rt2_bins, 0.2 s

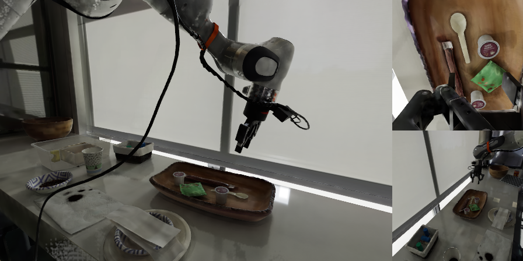R 635 -289 211, 3 27 -96, -100 8 0, 62. Camera 1 -468 407, 85 49 -21, 50 -86 3

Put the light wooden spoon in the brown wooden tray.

1 128 128 128 128 128 128 75
